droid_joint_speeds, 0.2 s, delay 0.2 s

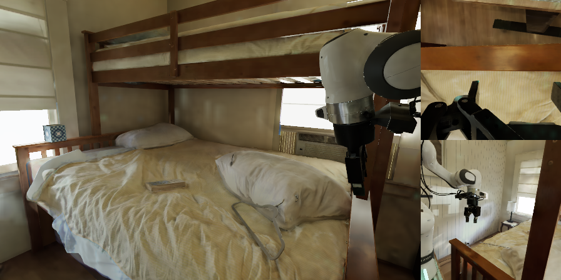R joints 1 -41 8 -155 -10 103 3, 272 -16 394, -19 -26 -95, -16 96 -23, 81. Camera 185 584 594, 70 -69 -20, -70 -72 3

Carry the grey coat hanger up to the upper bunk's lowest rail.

[-0.15, 0.91, 0.09, 0.67, -0.31, 0.21, 0.46, 0.37]
